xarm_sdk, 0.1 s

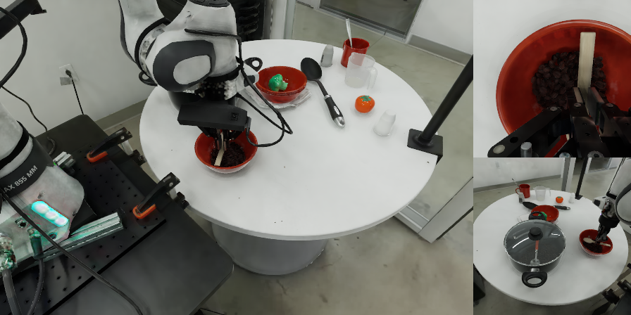R 382 -71 62, -2 0 -100, -56 83 1, 11. Camera 69 -459 573, 45 48 -75, 70 -71 -4
arm.set_servo_cartesian([381.6, -71.4, 61.6, 179.4, -1.2, -146.3])
arm.set_gripper_position(109)

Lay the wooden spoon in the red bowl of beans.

arm.set_servo_cartesian([388.4, -72.6, 46.3, 180.2, -0.2, -146.3])
arm.set_gripper_position(1)
